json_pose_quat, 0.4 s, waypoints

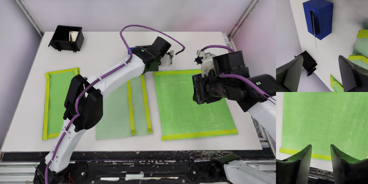R 260 -232 169, 50 14 -86, 27 -96 0, 35. L 495 -3 109, 72 5 -69, -69 -5 -72, 63. Camera 3 8 709, 45 -1 -89, -1 -100 1
{"right": {"position": [0.260, -0.232, 0.169], "rotation": [0.035, -0.954, -0.133, -0.266], "gripper": 0.035}, "left": {"position": [0.495, -0.003, 0.109], "rotation": [0.289, -0.674, 0.626, -0.267], "gripper": 0.063}}

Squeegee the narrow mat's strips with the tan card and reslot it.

{"right": {"position": [0.260, -0.231, 0.169], "rotation": [0.035, -0.954, -0.134, -0.265], "gripper": 0.036}, "left": {"position": [0.508, -0.009, 0.112], "rotation": [0.279, -0.669, 0.625, -0.288], "gripper": 0.064}}
